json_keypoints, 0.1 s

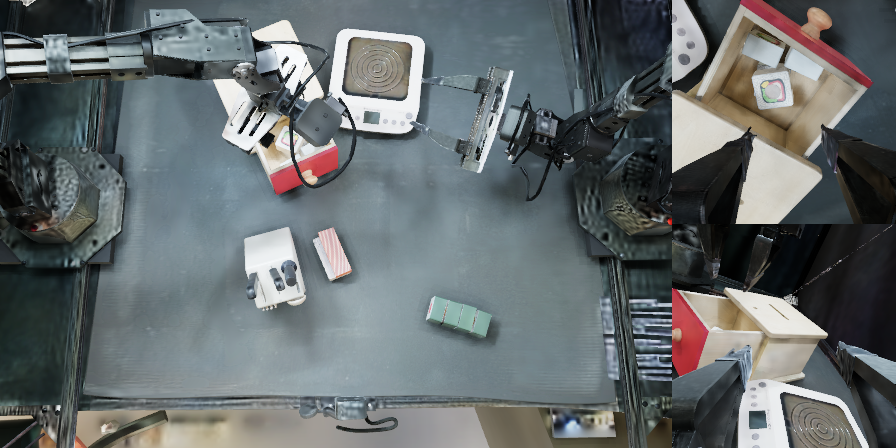R 110 -109 163, 25 96 12, 86 -28 43, 55. L 87 106 145, 2 -10 -100, -85 52 -7, 42. Camera -282 14 964, 26 1 -97, -1 -100 -1
{"right": {"points": [79.7, -224.2, 148.4, 77.3, -98.5, 146.6, 142.1, -119.4, 179.0]}, "left": {"points": [84.3, 117.2, 264.1, 60.7, 121.9, 142.5, 113.6, 89.4, 146.9]}}

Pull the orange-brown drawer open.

{"right": {"points": [79.8, -224.2, 148.4, 77.4, -98.5, 146.6, 142.0, -119.3, 179.0]}, "left": {"points": [94.3, 99.4, 273.6, 70.2, 113.3, 152.9, 120.6, 78.4, 154.4]}}
